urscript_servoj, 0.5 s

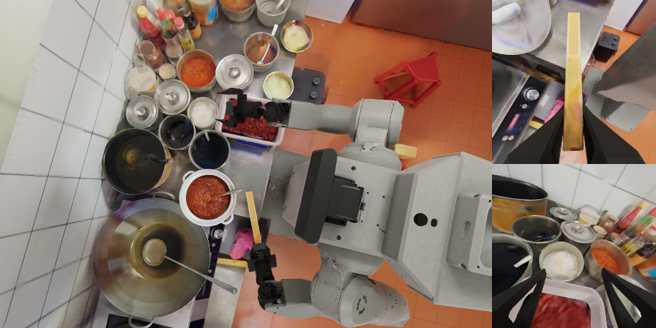R joints 26 -16 -1 140 3 -46 3, 446 -241 394, 93 3 -37, 14 -95 28, 89. L joints -49 9 24 -147 -27 21 86, 190 215 309, 26 -59 -77, -91 -41 0, 26. Camera 280 15 1422, 2 -7 -100, -97 -23 -1
servoj([0.4514, -0.2873, -0.0129, 2.4446, 0.0468, -0.7970, 0.0474]) # right
rq_move(2) # right
servoj([-0.8582, 0.1602, 0.4142, -2.5673, -0.4780, 0.3747, 1.4988]) # left
rq_move(181) # left

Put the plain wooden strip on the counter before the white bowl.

servoj([-0.7550, 0.2858, 0.1720, -2.5634, -0.5748, 0.3845, 1.4074]) # left
rq_move(255) # left
